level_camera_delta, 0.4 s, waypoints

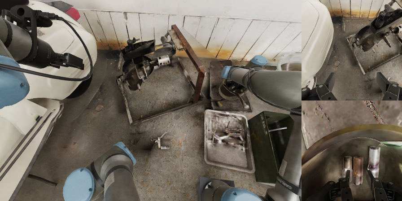R 592 880 588, -6 100 3, 93 7 -36, 39. L -305 323 335, 4 87 49, 99 2 -11, 88. Camera 939, -5 87 50, 100 5 0

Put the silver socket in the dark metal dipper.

R500489500500500500499
